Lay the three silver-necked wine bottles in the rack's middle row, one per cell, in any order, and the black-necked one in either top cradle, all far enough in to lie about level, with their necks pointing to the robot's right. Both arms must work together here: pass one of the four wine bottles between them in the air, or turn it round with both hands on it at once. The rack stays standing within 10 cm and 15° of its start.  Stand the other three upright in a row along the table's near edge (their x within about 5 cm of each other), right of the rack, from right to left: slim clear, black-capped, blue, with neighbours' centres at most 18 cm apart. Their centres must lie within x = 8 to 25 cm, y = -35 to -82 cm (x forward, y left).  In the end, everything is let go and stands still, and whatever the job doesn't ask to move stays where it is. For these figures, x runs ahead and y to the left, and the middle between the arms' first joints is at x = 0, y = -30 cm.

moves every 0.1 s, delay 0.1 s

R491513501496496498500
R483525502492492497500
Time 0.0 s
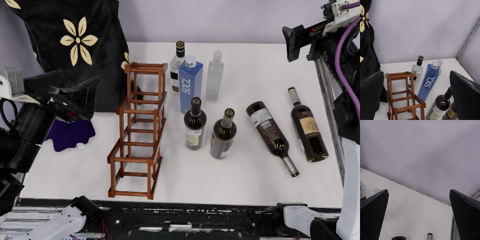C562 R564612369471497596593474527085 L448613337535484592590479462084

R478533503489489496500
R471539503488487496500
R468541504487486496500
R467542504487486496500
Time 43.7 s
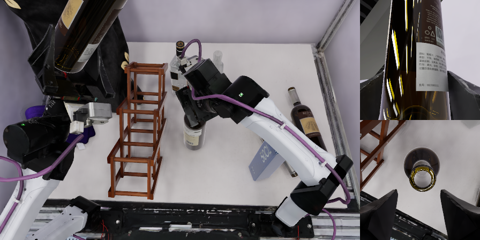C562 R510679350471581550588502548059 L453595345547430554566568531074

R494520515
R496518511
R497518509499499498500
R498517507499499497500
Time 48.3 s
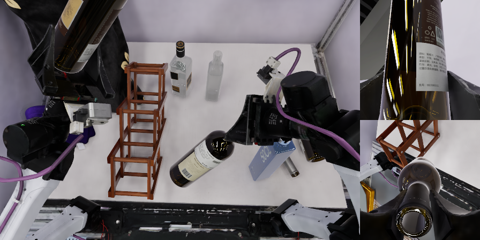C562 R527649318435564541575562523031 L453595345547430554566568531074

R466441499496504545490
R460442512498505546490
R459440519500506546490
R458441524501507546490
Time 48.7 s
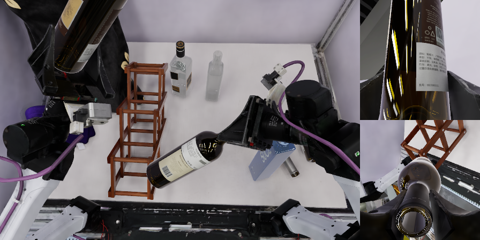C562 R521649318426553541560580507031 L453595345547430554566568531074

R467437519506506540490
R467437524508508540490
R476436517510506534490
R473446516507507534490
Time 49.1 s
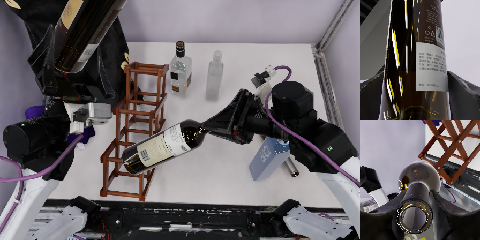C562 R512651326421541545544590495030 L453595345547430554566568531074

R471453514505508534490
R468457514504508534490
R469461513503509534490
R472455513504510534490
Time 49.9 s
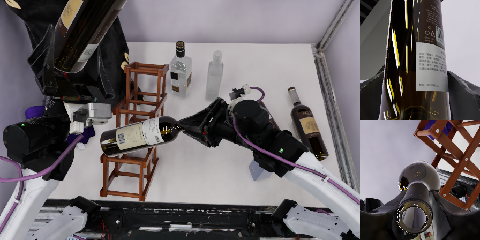C562 R498669335425538555530593477030 L453595345547430554566568531074

R486433504509504530490
R485434501509503530490
R486436499508502529490
R487436500508502529490
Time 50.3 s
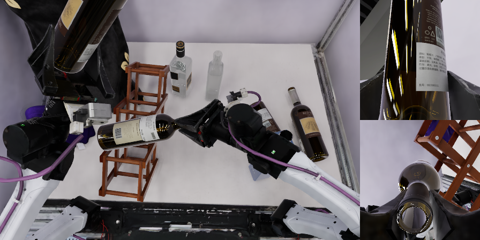C562 R496671337427536558526593475030 L453595345547430554566568531074

R488435500508502528490
R487435500508502528490
R487435499509502528490
R489433498509501528490
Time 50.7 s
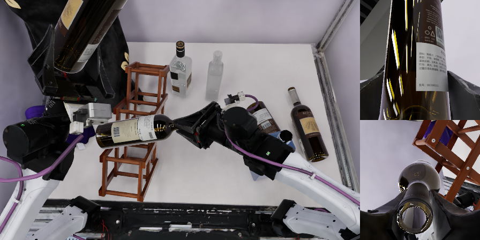C562 R495673337428536560524593473030 L453595345547430554566568531074

R491431498509500527490
R492429498510499527490
R492428498510499527490
R492428498510499527490
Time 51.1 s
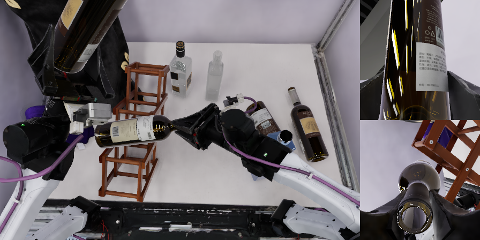C562 R494674338429536560523593472030 L453595345547430554566568531074

R492428498510499527490
R492430497510499526490
R493433497510499524490
R495438497510499521490
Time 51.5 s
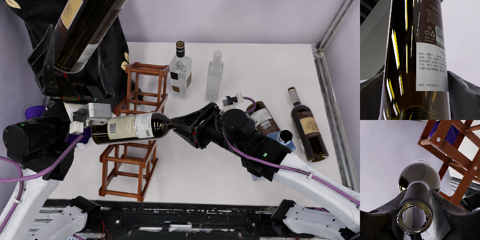C562 R493672338427532561517594472030 L453595345547430554566568531074

R498443499511499518490
R499450500511499515490
R498460501510499513490
R498472502507500509490
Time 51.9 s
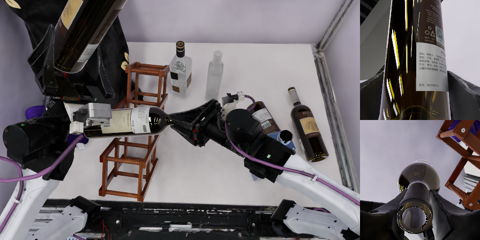C562 R492662337424521561507597476030 L453595345547430554566568531074

R499485504505501505490
R499494504503501502490
R500500504
R500503504
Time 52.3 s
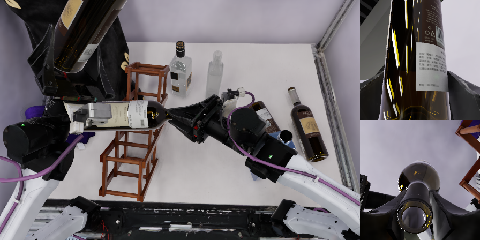C562 R491656336422512561500598481030 L453595345547430554566568531074

R500504504
R500505503
R499506502
R499505502
R499505502
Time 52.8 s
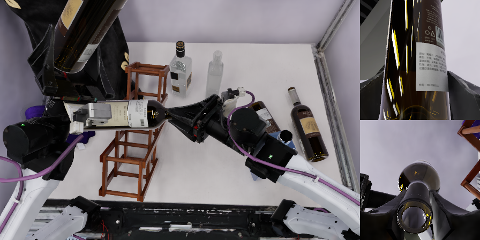C562 R491655336422511561500598481030 L453595345547430554566568531074

R499505502
R499505502
R499504501
R500504501
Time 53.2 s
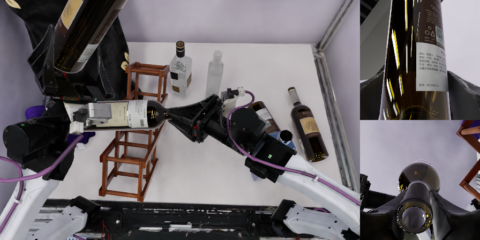C562 R491656337422512561500598482030 L453595345547430554566568531074

R500502500
R500502500
hold
R500502500
hold
hold
R501502500
R501502500
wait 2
R499516498499502500490
R497531496500504501490
R498531497500505501490
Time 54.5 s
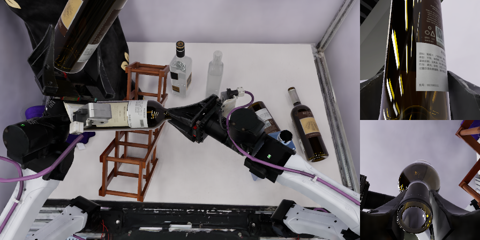C562 R491658337422512562500598482030 L453595345547430554566568531074

R498534494500506502490
R498526494501507505490
R499511496503506508490
R499512497503507508490
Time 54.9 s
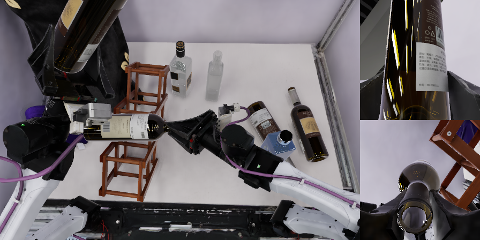C562 R490674335426516565504598480030 L453595345547430554566568531074

R498513499503507508490
R497516498503508509490
R496522498501507507490
R498520499501506506490
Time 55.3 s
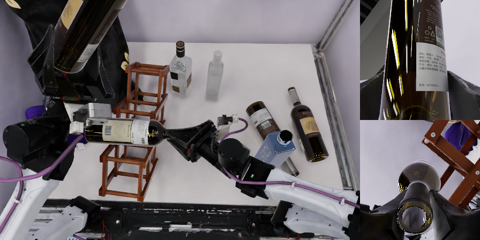C562 R489683333429512569500598482030 L453595345547430554566568531074

R500513501501505506490
R501506502501504507490
R500504501501502506490
R500505500501501505490
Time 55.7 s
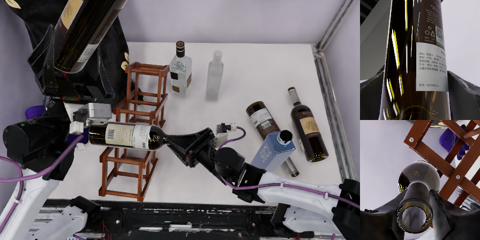C562 R489689334431511572498599483030 L453595345547430554566568531074

R500507499500501504490
R501517499498501499490
R501527498497501493490
R503537498495501488490
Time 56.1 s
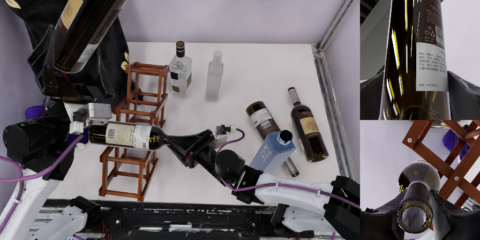C562 R489690334431508572495599484030 L453595345547430554566568531074

R505548497494501484490
R506552498493501482540
R507557497493501480540
R507561497492501478540
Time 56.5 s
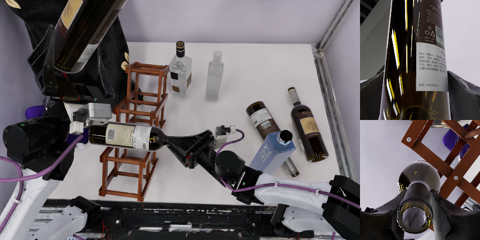C562 R489690334431507572493599485048 L453595345547430554566568531074

R508570496491501474511
R508572496490500473507
R521576488490502470500
R521575488490502471500
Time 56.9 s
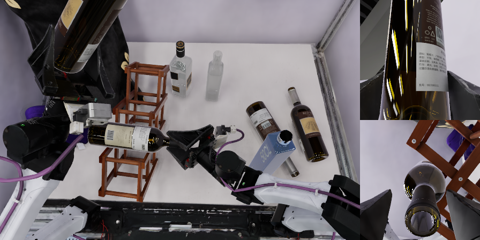C562 R489689334431505572492599485076 L453595345547430554566568531074

R520574488490502471500
R526572485490503470500
R523573487490502470500
R521573487490502470500
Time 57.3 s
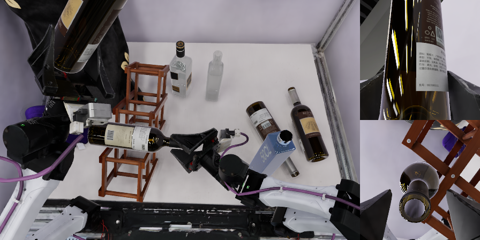C562 R493691331433508573494599484076 L453595345547430554566568531074

R521572490491502471500
R517574491491501470500
R516573491491501471500
R523561482492500475500
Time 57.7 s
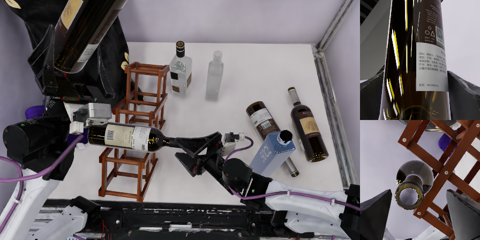C562 R495693330434510574496599483076 L453595345547430554566568531074

R530554472493500478500
R531553472493500479500
R522531480495500485500
R512519491496501489500
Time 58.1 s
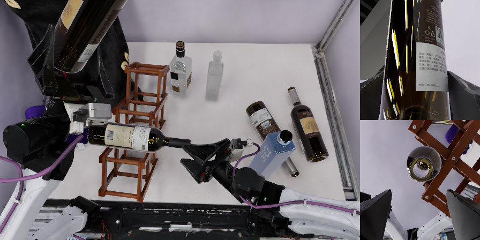C562 R500687323432504573489598485076 L453595345547430554566568531074

R506518492497500489500
R502514490499498490500
R499523493499498487500
R497534497498499483500
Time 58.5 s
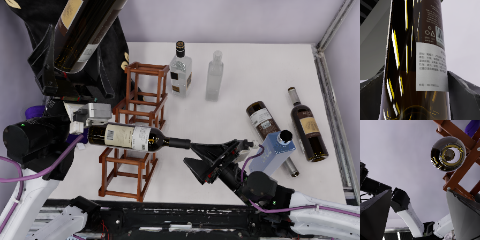C562 R503677320432494573477596487076 L453595345547430554566568531074

R495543499497500479500
R494547499496500478500
R494548500496500478500
R494548500496500478500
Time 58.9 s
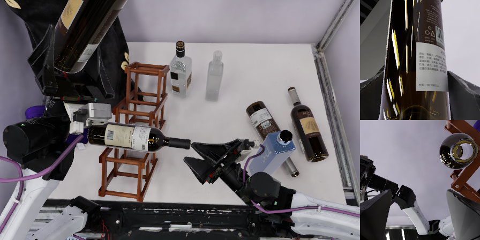C562 R503675319432491572474596488076 L453595345547430554566568531074

R494548500496500478500
R495546500496500479500
R497541500496500481500
R499536501496500483500
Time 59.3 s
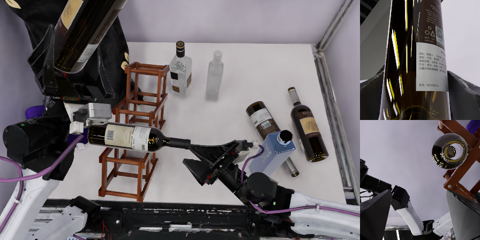C562 R502679319431495572480597488076 L453595345547430554566568531074

R500529501496500487500
R500523501497500490500
R501517501497500492500
R501512500498500495500
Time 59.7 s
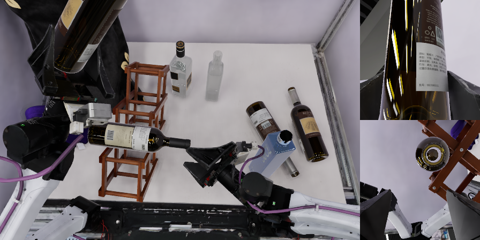C562 R502685319431504572490598485076 L453595345547430554566568531074

R501508500499500497500
R501502500
hold
hold
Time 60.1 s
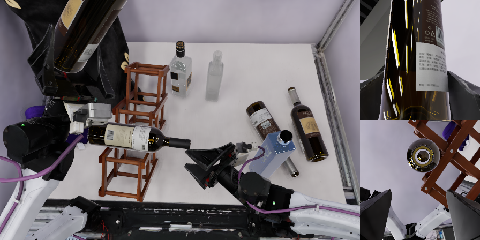C562 R502687319431507572494599484076 L453595345547430554566568531074

hold
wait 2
R500501496504497493508 L506503503498501503490
R500502492508493487508 L511506505497502506490
R503493492513491482506 L517509508495504509490
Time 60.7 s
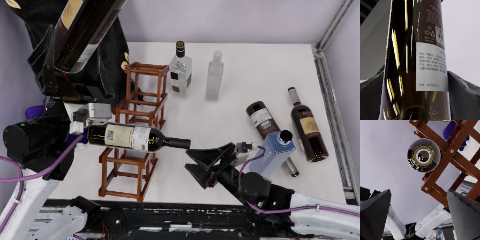C562 R502687319431507572496599486081 L453595345547430554566568531074

R504483493517489479500 L522512510492505512490
R506476496519489478500 L525514512491505514490
R507478496520489477500 L525512511491506515490
R508483496521488475500 L524510509492506515490
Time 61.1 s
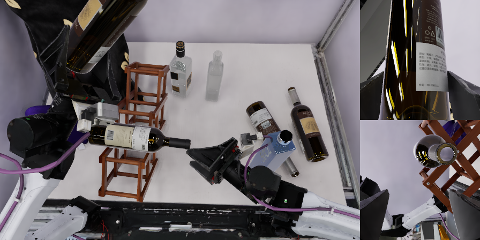C562 R504679318427507568510599501084 L459600348555439556561576523074

R508486497521488475500 L523509507493506514490
R510485498522488475500 L522508505494506513490
R510483498522488476500 L522507504495506513490
R510482498522488477500 L521507504495506513490
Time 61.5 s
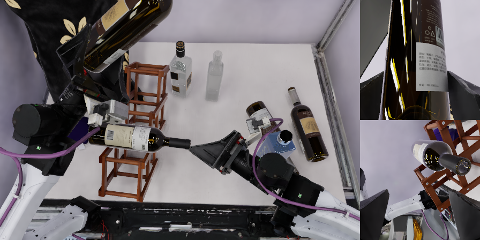C562 R508671319423509563529593522084 L465605351566452557552585512074

R511482498522488477500 L520506504495506513490
R511482499522488478500 L520505503496506513490
R511484500521488478500 L519505502496506512490
R511486501521489478500 L520505501496507512490
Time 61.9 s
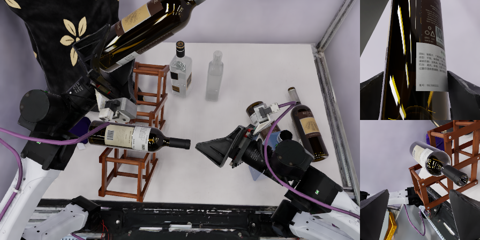C562 R513662320420509560542579545084 L472610354575465557541591502074

R511485501520489479500 L519505501496507512490
R511484500520489479500 L519505501497507512490
R512482501520489480500 L518504501497507511490
R512483502520489480500 L518505500497507511490
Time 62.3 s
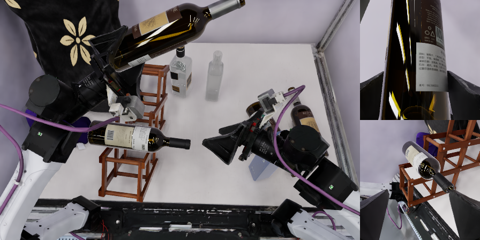C562 R517654322418512556551559562084 L477615356581478554530595493074

R513484503520489481500 L518504500497508511490
R513485502520488481500 L518504499498508511490
R512485502520488481500 L518504499498508511490
R512484502520488481500 L518504498498509511490
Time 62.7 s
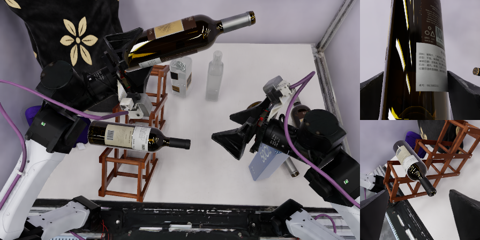C562 R522647325417514554555536575084 L483620358586492550519597484074

R512484502520488482500 L518504498498509511490
R512485503520489482500 L518504497498510510490
R512486503519489482500 L518505497498510510490
R511486504519488482500 L519506495498511510490
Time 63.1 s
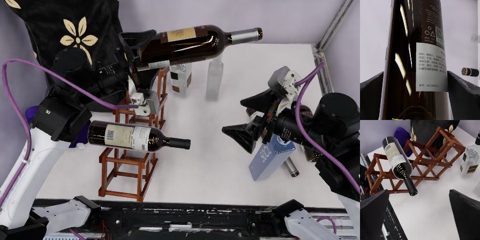C562 R527639327416517552554510584084 L488625360589505545507597477074

R512487506519488482500 L520506495497512510490
R511490508519488483500 L520506493497512509490
R509491509519488483500 L520506491497513509490
R506493511519487483500 L521507488497514509490
